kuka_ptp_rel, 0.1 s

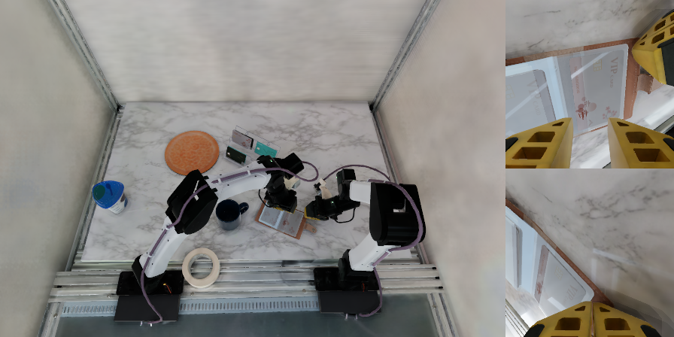R joints -2 94 35 -32 -41 -5, 220 -207 12, 3 65 -76, 1 -76 -65, 0. L joints -56 130 105 -53 18 -30, 223 -129 56, -16 -34 -93, -44 -81 38, 22. Camera -160 16 970, 51 -3 -86, -2 -100 2

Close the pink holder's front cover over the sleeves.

L: PTP_REL {A1 1.46, A2 -0.24, A3 -0.36, A4 -0.35, A5 0.42, A6 2.29}
L: GRIP(21.4)
